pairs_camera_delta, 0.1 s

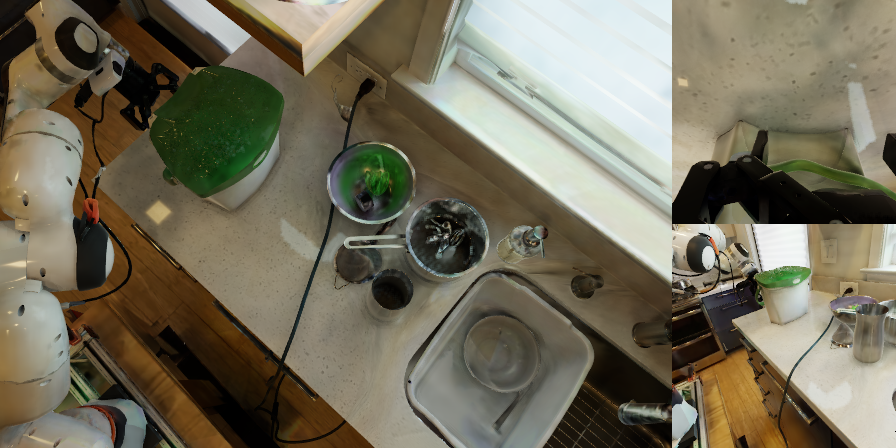R -373 -247 1182, 51 48 72, 46 -85 24, 83. Camera 1130, 0 -30 -95

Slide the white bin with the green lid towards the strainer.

position x=+11 y=-5 z=-2 rotation rx=-0.1 ry=+2.9 rz=+1.2
